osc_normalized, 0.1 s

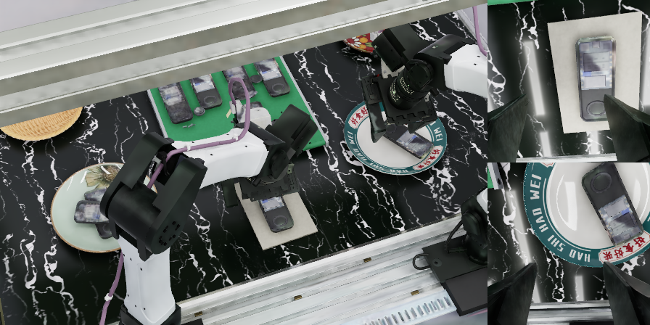R 242 -233 112, 41 -1 -91, -7 -100 -2, 64. L 218 46 67, 54 -2 -84, -7 -100 -1, 78. Camera -522 323 1198, 57 -20 -80, -33 -94 0

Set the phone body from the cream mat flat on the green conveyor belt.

[0.007, -0.044, -0.008, 0.007, -0.023, -0.002, -0.47, -0.008, -0.034, -0.025, 0.006, -0.004, 0.000, -0.79]
